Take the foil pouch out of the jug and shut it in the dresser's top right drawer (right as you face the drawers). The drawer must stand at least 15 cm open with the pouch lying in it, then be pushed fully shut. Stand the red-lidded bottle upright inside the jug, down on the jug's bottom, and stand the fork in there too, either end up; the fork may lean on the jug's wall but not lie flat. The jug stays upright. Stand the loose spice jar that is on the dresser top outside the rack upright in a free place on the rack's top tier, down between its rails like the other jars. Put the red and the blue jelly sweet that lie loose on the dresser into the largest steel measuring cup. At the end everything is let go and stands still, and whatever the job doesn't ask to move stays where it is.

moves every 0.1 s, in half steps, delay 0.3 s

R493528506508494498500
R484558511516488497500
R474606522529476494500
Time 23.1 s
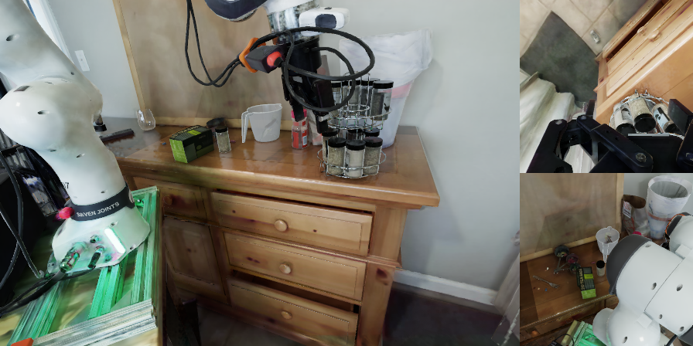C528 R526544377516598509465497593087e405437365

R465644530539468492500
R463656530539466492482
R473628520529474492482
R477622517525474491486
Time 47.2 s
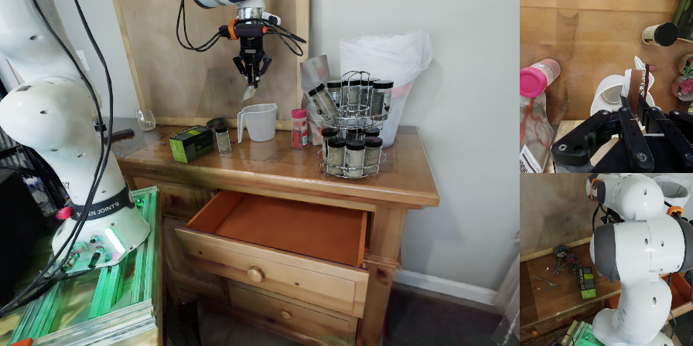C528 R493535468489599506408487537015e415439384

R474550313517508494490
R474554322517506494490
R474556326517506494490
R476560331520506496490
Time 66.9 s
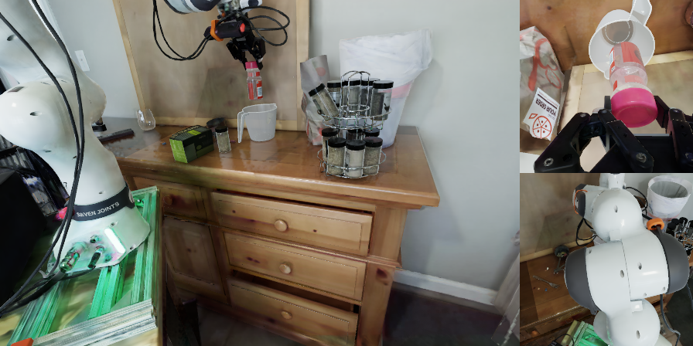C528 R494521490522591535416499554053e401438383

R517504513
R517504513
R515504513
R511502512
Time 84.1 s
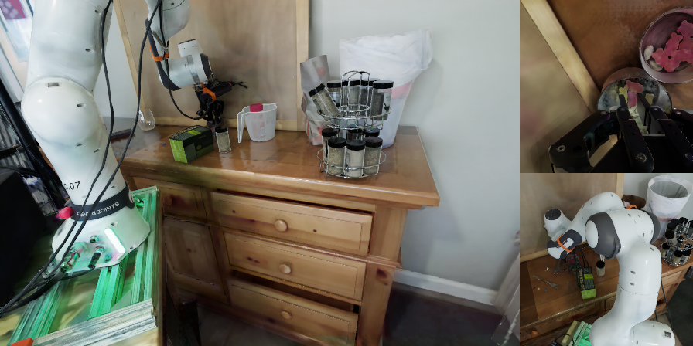C528 R446579527509597522423521439019e436456412

R461446441490498500500
R429476425484496501500
R405496413480496504500
R380506404477496507513
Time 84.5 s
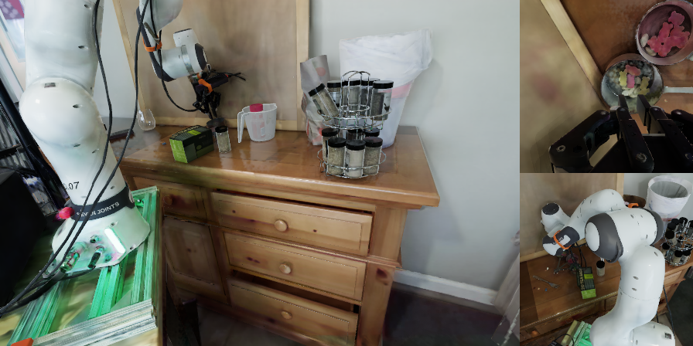C528 R442568527509597524423522440019e432451408

R367510399477496507513
R362508396476496505509
R360508394476498503500
R367506399476498503500
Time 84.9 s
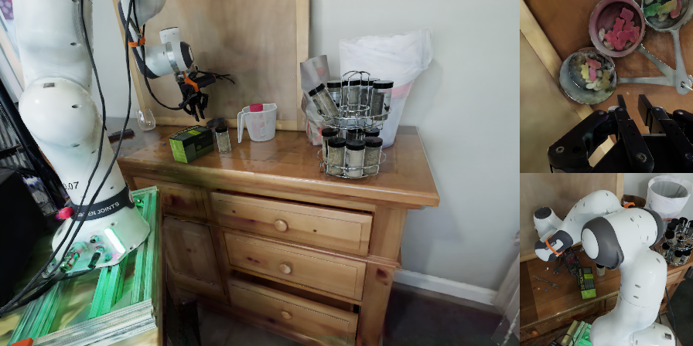C528 R425570517504599516424514437031e425447405

R374504403478500502500
R402500420482500502500
R427498435486500501500
R460494455490502500500
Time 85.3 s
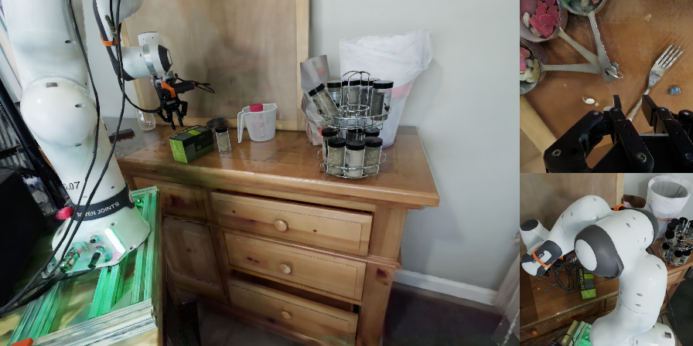C528 R403573505500600506425504434031e418444402

R484492471492502500500
R496490480494502499500
R499490484494502499500
R499490486
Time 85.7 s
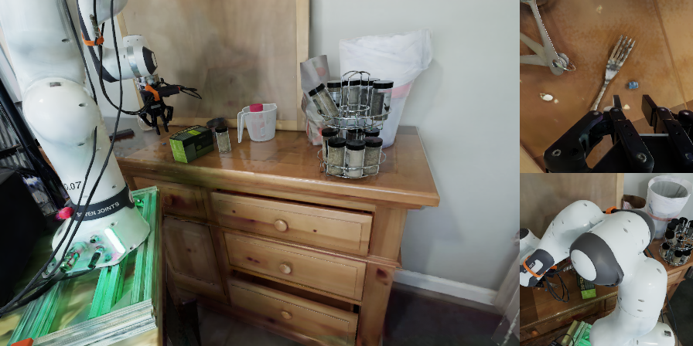C528 R394574499499600502426501433031e414443401

R499490486
R498488490
R499490494
R500492498
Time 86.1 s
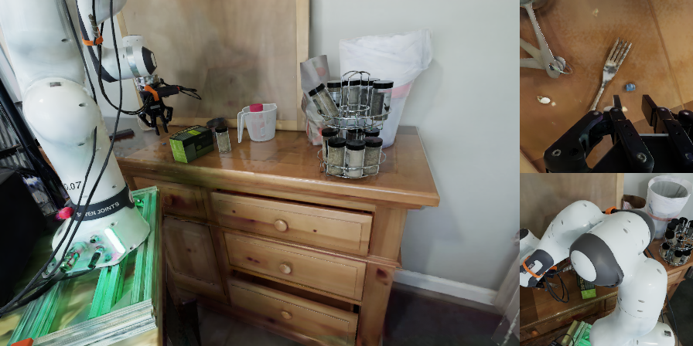C528 R394574498499600500425500434031e413443400

R502496500
hold
hold
hold
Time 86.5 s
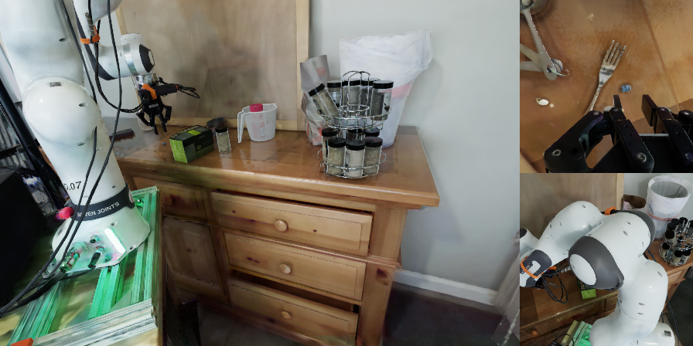C528 R393572497500600500425500434031e412442399

hold
hold
R496502501
R496504501
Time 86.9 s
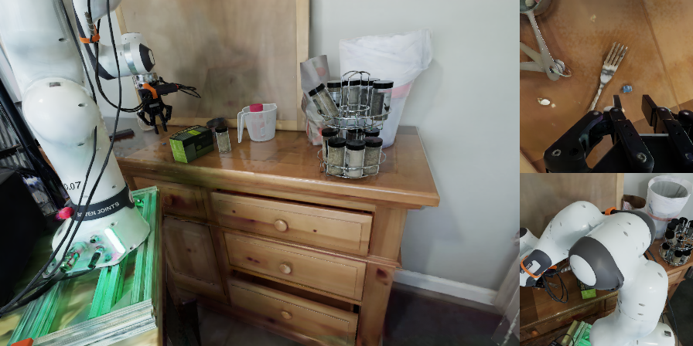C528 R394572497500600500425500434031e412442399

R496504501
R498504500
R498504500
R498524498
R495546495500498502500
R497560496
R498568502
R497560507
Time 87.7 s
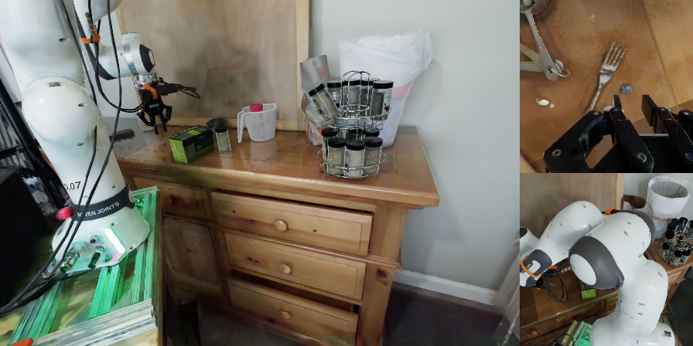C528 R394574496500600499426499433031e413443400

R494550509
R494540509
R496534511505500497500
R496524511505500497500
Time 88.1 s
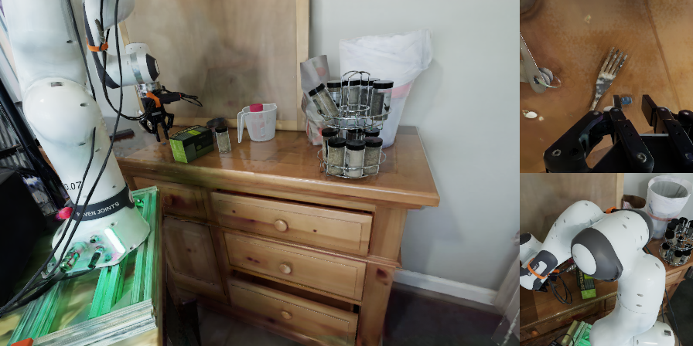C528 R394582495498600497426497432031e418445404

R496516511505500497500
R497510513505502497500
R498508511505502497500
R498508511505502497500
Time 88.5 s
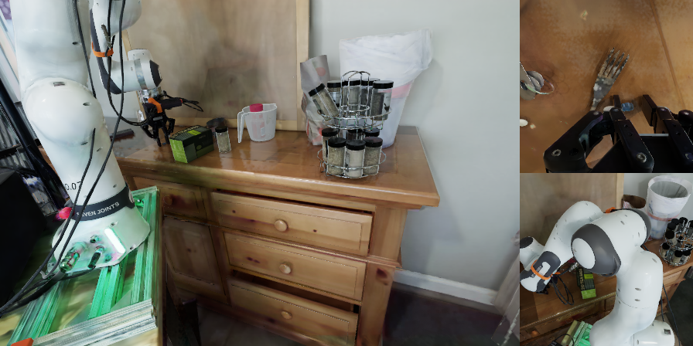C528 R394585495498600497427497432031e420447407

R498508509
R500500500500500500500
hold
hold
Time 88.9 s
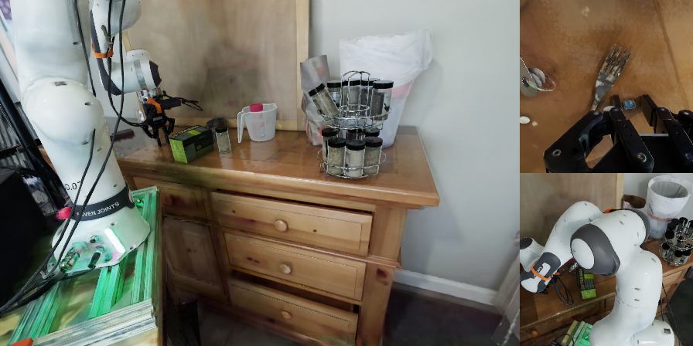C528 R394585496499600499426499432031e419447407

hold
R500500500500500500469
R500500500500500500469
R500500498500500500473
R500502498500500500483
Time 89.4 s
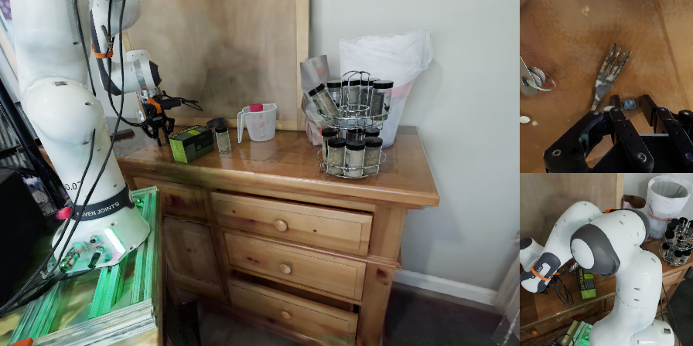C528 R394585496499600499426499432029e419447407

R500502498500500500488
R500502498500500500489
R500502498500500500489
hold
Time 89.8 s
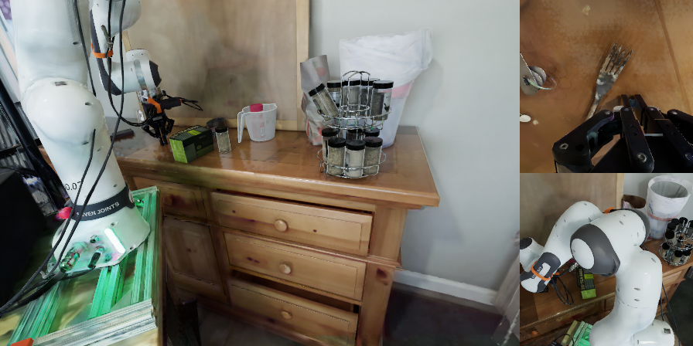C528 R394585496499600499426499432011e419447407

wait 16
R502478500
R504454501
R531426520504500499490
R561398539507500494490
R600376561512502489490
R620364575514502489490
R634370585516502489490
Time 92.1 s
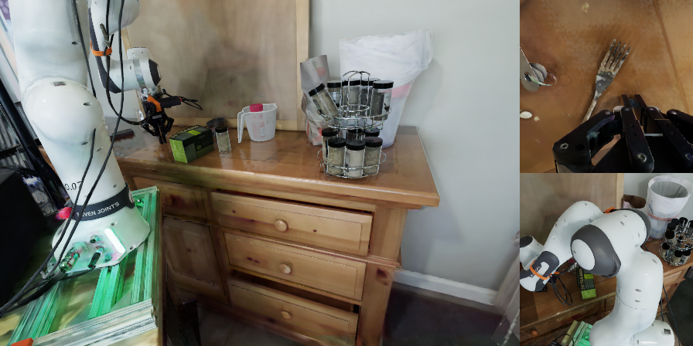C528 R394582497497600500426498433011e419446406

R639382588516502490490
R642410587514502491490
R642434587514502491490
R627476570511502494490
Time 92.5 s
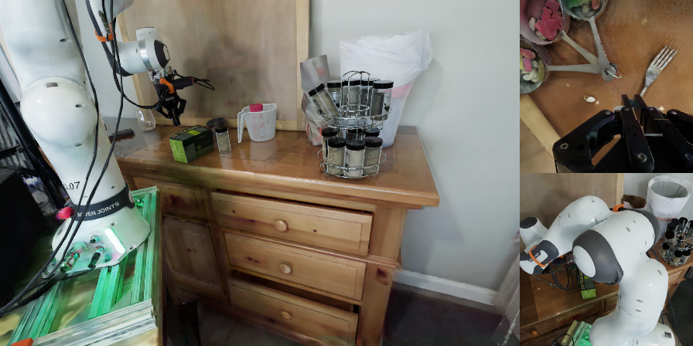C528 R414565510503599511424510435011e417443400

R606510560509500496490
R581548547510498498490
R564568542510498498490
R543576538508500500490
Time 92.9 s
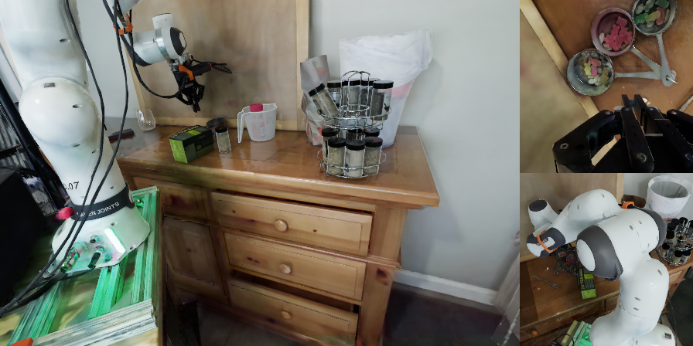C528 R433559519509598517423518438011e421445401

R526576539
R515566542
R513558544
R510532539
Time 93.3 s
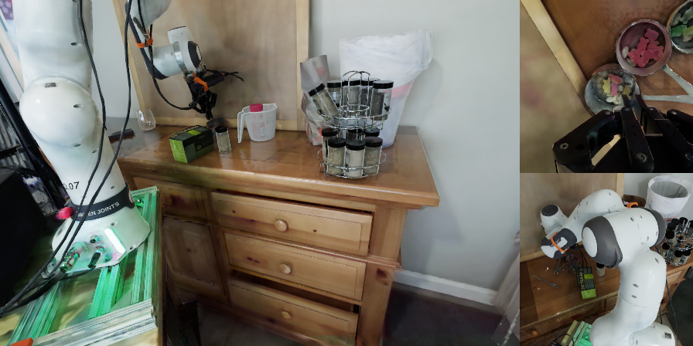C528 R441572521509597521424520438011e429450407

R511510532
R512492530
R513480526
R513482522503502495514
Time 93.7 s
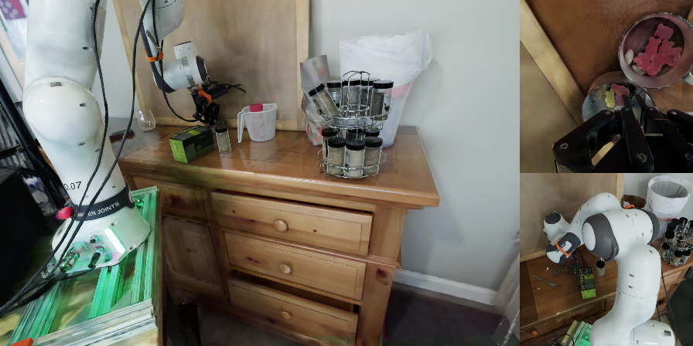C528 R441582523507598521424519438010e434454412

R512482520501502496511
R511486516502502498511
R508490511
R507498503
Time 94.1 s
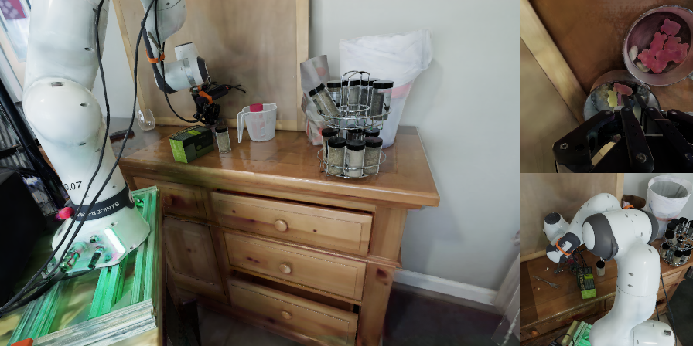C528 R442581525508597522424520438015e434455413

R504502497
R501504496
hold
hold
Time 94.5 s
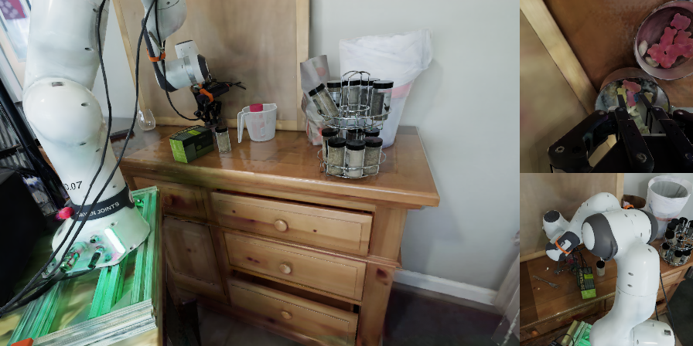C528 R443579527509597523424521439022e434455413

hold
hold
hold
hold
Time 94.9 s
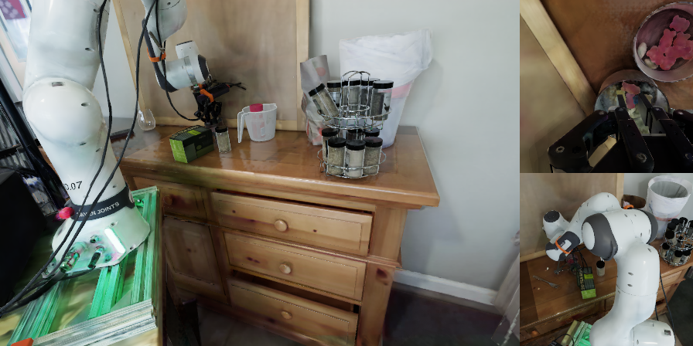C528 R443580527509597522424521439022e434455413

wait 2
R500468498
R499438496
R496418491
R494406481
R475430458496504503500
R457458439493510504500
R430486398489520508517
R411500365486528513517
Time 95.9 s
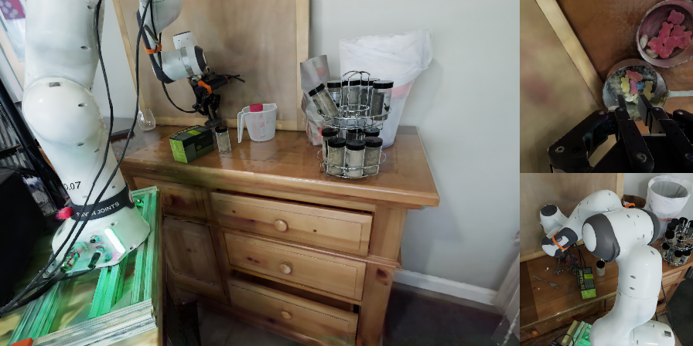C528 R442569528509597522423521440022e431452410

R401502335485538515513
R401498316482544514500
R403502328484542510500
R409506345487540505500
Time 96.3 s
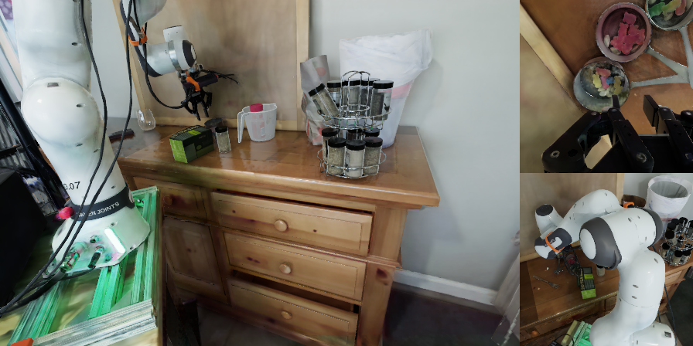C528 R429569516503599516416511448039e423446403

R419520386488534502500
R427532421490530502500
R452550455494522501500
R470566475498514502500
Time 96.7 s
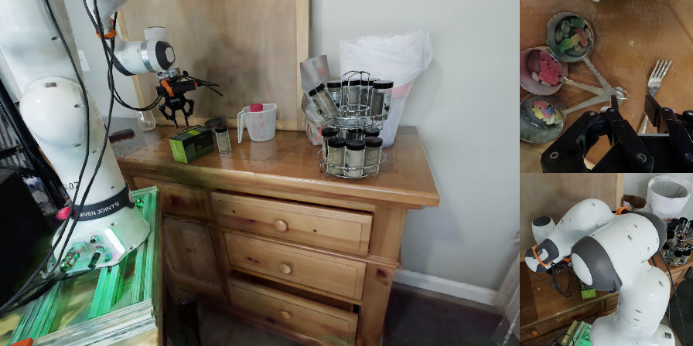C528 R412570497498600507407501463038e411441395

R490566490500508502500
R494564499
R495556503503502505500
R495550505
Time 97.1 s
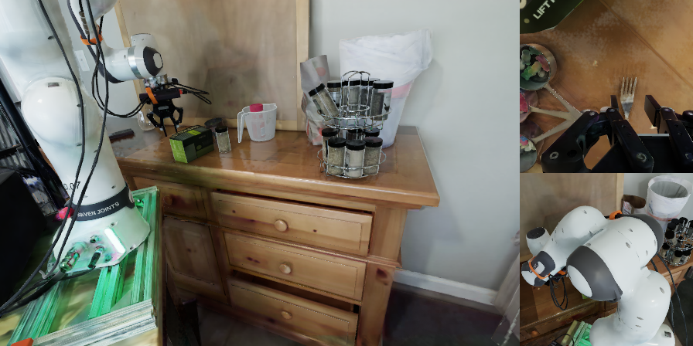C528 R406576491501600504404502471038e409441395

R495534505
R495520505
R495510505
R497504507
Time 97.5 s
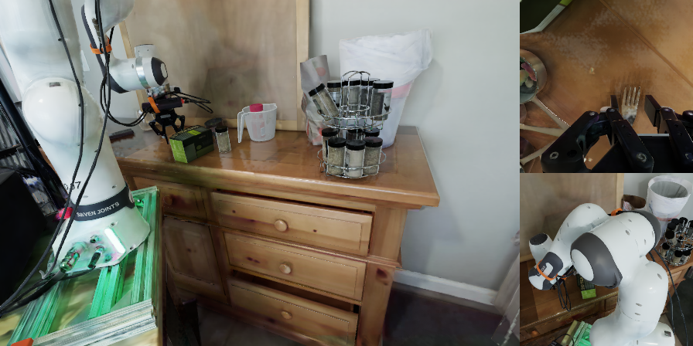C528 R406583491499600503404500472038e415443399

R497502507
R499502506
R499502504
R500504500
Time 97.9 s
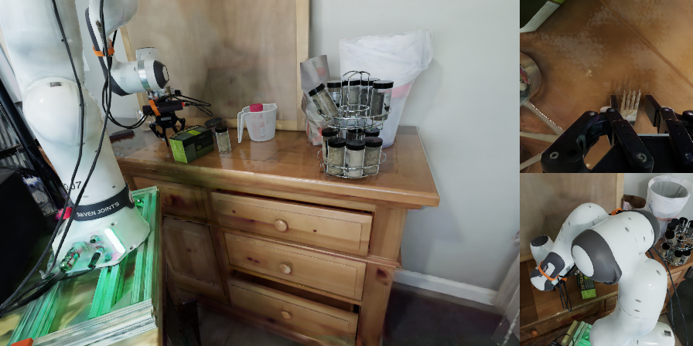C528 R406584491499600504404500472038e416443401

R500504498
R499504496
R499502496
R499502496
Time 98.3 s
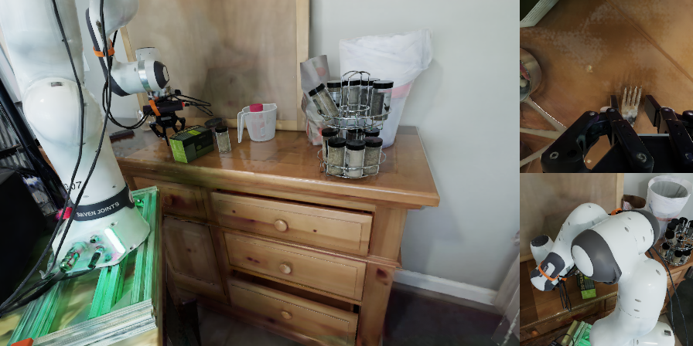C528 R405584492498600505404500472038e416443401

hold
hold
hold
hold
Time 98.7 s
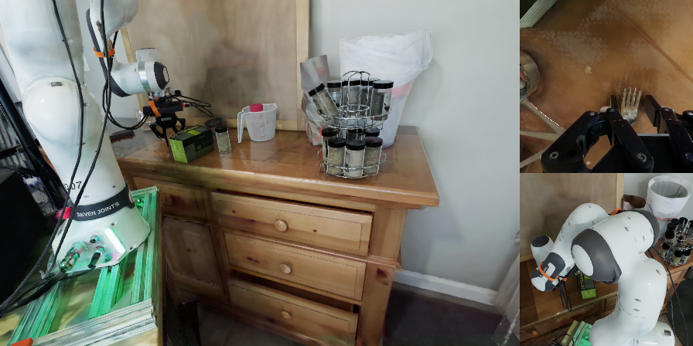C528 R405585491498600505404499472038e416443401

R502498500500500498462
R502498500500500498462
R502498500500500500466
R502498498500500500476
R504498497500500500479
R504498497500500500479
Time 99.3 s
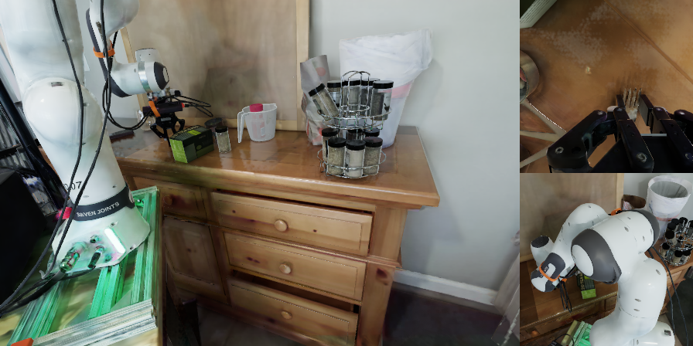C528 R405585491498600505404500472021e416443401

R504498497500500500479
hold
hold
hold
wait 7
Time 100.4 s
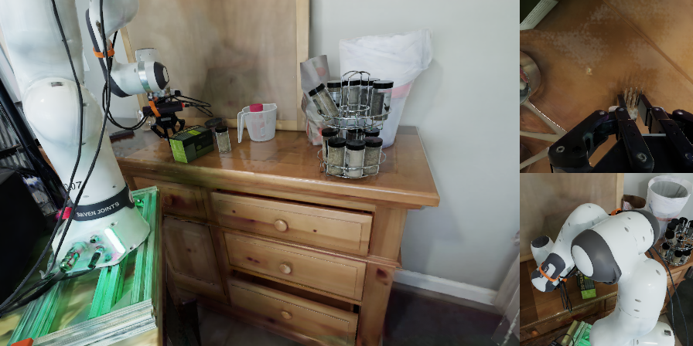C528 R406585491499600505404500472021e416443401

hold
hold
R498476502
R500452502
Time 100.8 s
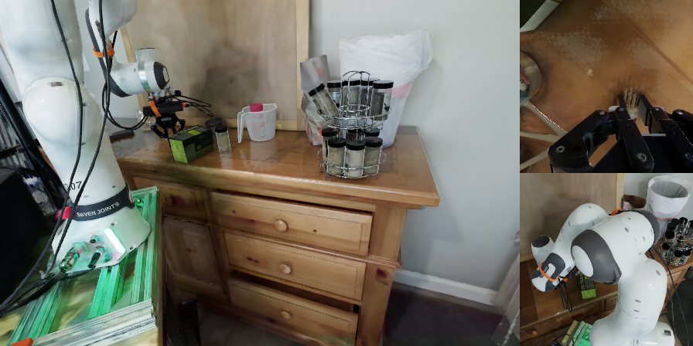C528 R406585491498600505404500472021e416443400

R531422502494490489490
R563400497485480479490
R600382498477470466490
R621370502474464461490
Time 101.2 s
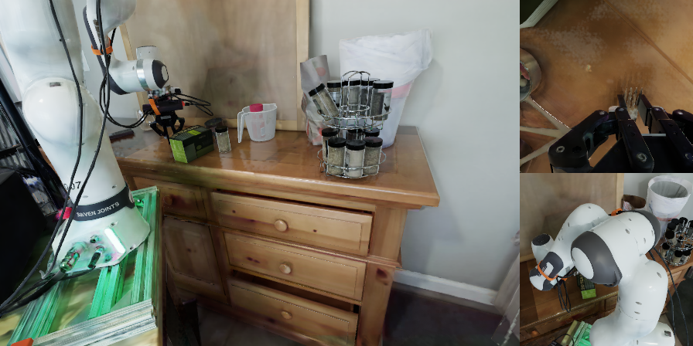C528 R406581492497600506404499471021e413442398

R634366505471458457490
R644368505470456455490
R650370506468456455490
R653372507468456455490
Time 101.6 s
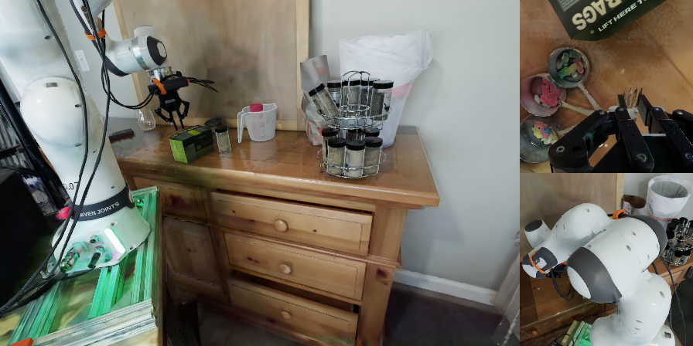C528 R421564491515599495412511454021e406439391

R653372509468454455490
R655372509466454454490
R657374509463450450490
R657374511462448446490
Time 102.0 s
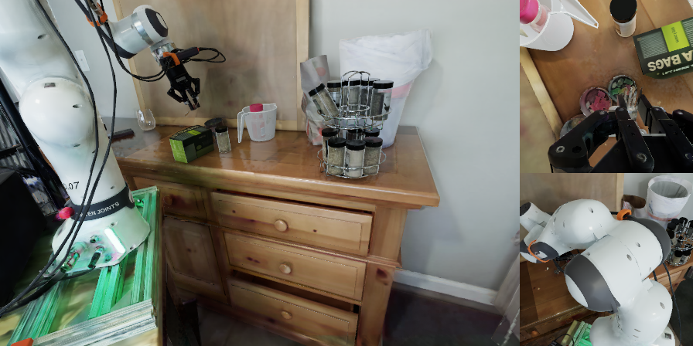C528 R441545491538592488429521433021e403439388

R659378510468454452490
R661382510471460457490
R669388508474464461490
R676396511476464462490
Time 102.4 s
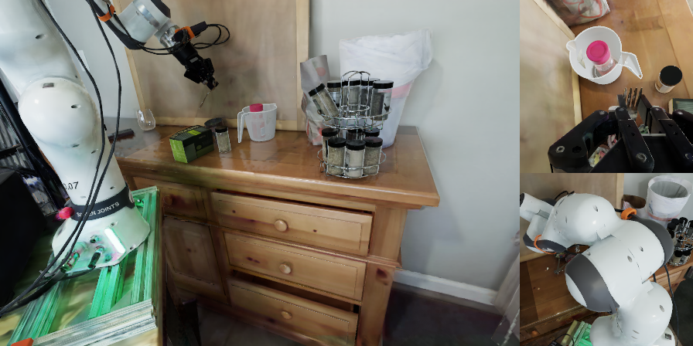C528 R463528492563577487456521413021e403438388

R683418515475460458490
R687436517473454457490
R679472514473456459490
R668506510474460464490
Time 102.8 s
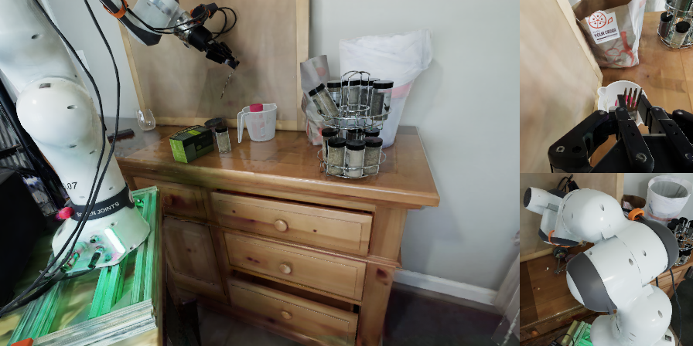C528 R487513492579561491477515404021e404438386

R635528511480466471490
R609538514483472479490
R569530516493482487490
R539520519501490494490
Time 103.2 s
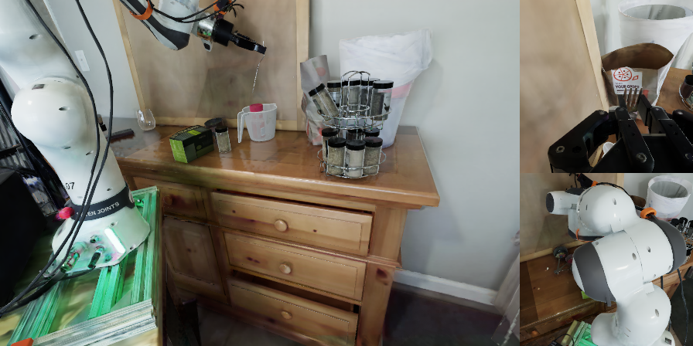C528 R512508491591542501500503400021e409438387

R519510521504494497490
R512504520505496497490
R512502518505498497490
R512502518505498497490
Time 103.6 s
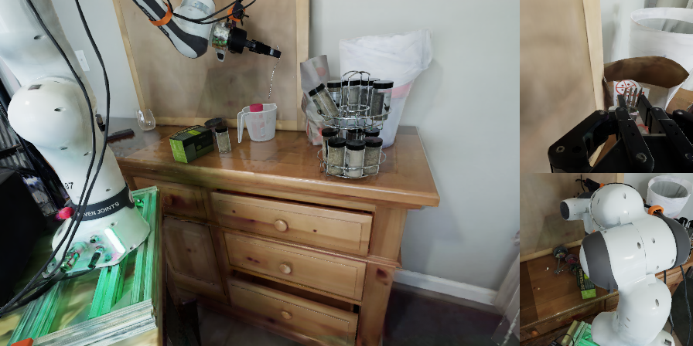C528 R519511491592539505507497400021e414439388

R511504516506498499490
R511506514
R509506513
R507502507
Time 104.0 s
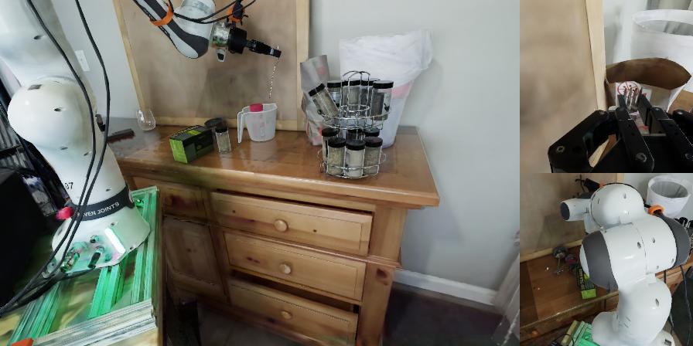C528 R519511491593537506508498400021e414439388

R503500505
hold
hold
R498498498
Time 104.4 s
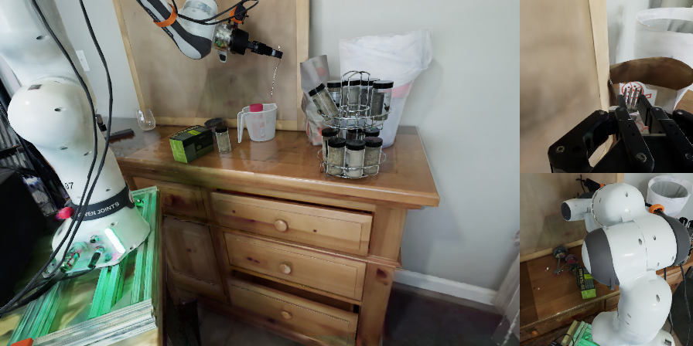C528 R520512493592537507508500400021e416440389

R497498496
R499498496
R499498496
R499498496
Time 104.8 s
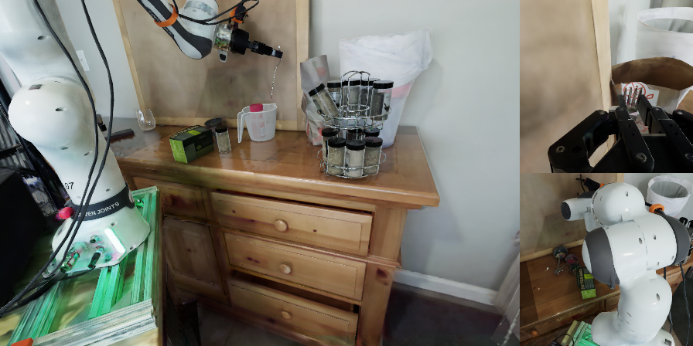C528 R520512493592537507508500400021e416440389

R499498496
R499498496
R497512495
R495524495
R493538493
R491548494
R493552493
R493552495
R493560493
R491570494
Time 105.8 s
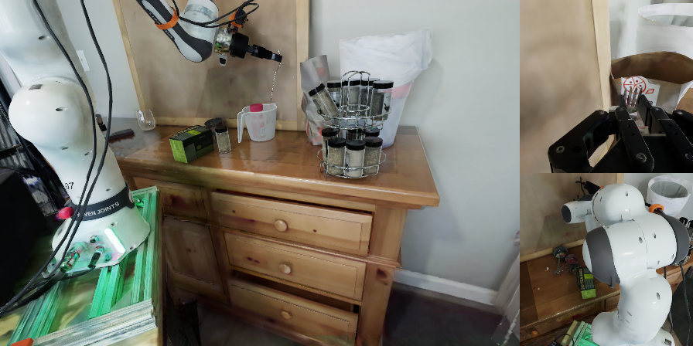C528 R519517493592538508509500400021e417440390

R486584493
R486592493
R485596495
R487596495
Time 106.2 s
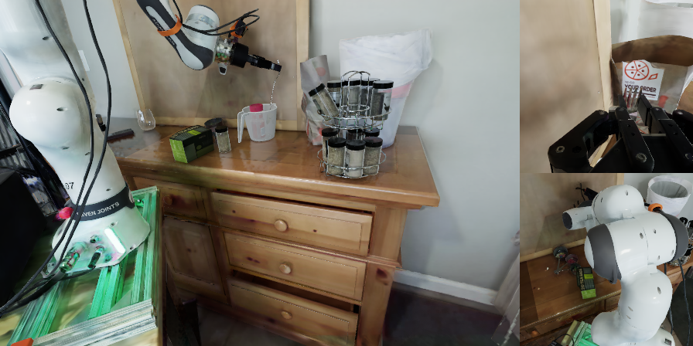C528 R518525493592538509509500400021e421441392

R489582496
R491570496
R491556496
R493550495
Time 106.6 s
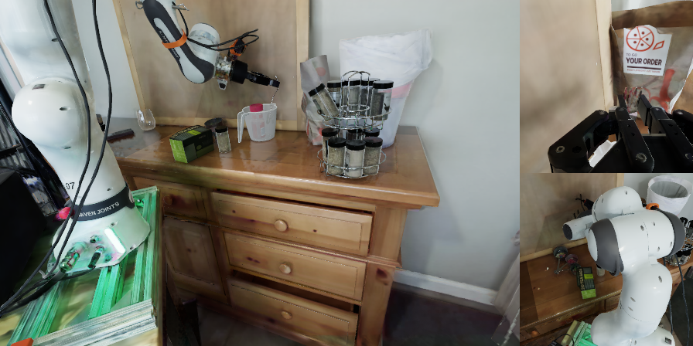C528 R516539492592538508509499400021e426444395

R495532495
R497520495
R499508496501504496514
R499500496501504496514
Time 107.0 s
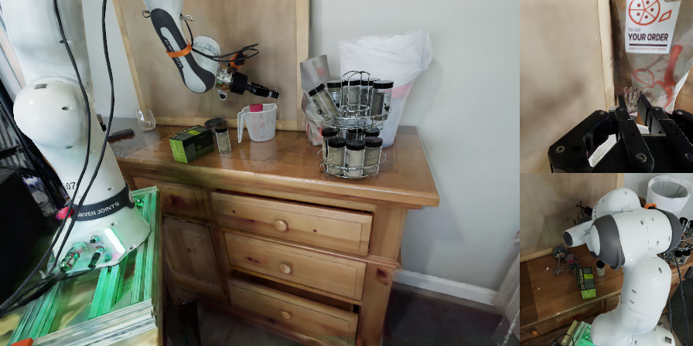C528 R514547492592539508509499400021e429446398

R499498496501504496514
R499500496502502498506
hold
R500504498
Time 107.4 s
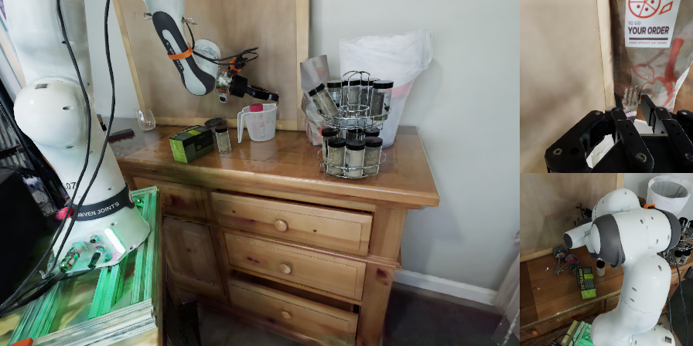C528 R514548492592538508508500400032e430446399

R500504498
hold
hold
hold
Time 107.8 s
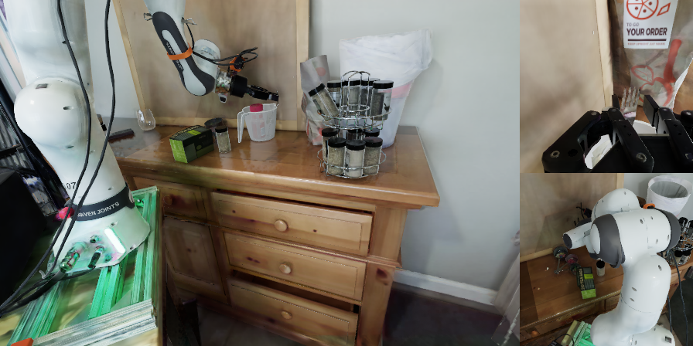C528 R514548492592537507508500400035e430446399

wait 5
R473482497
R448466496
R431454494
R421444486
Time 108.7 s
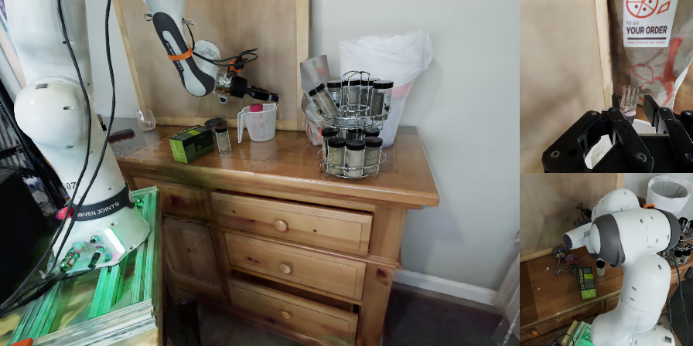C528 R514548492592538507508500400035e429446399

R431452473497504507530
R443466463497506515530
R440480447497508535527
R428490439499510553517
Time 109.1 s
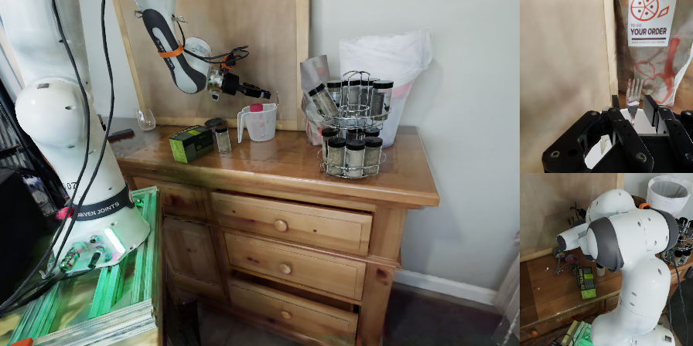C528 R504544494592538509509502400038e424444397

R414490428500510569508
R409484423501510575500
R433478440503506556500
R440480449506504550500
